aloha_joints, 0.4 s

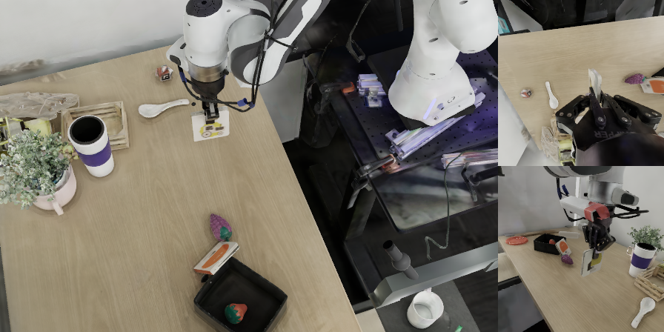R joints 2 13 -8 -129 6 144 -4, 545 -52 173, 3 3 -100, 14 99 3, 14. Camera 744 774 1328, -18 -49 -85, -94 34 0
[0.030, 0.234, -0.132, -2.258, 0.102, 2.521, -0.068, 0.16]

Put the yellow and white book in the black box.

[0.153, 0.197, -0.128, -2.229, 0.035, 2.428, 0.252, 0.00]
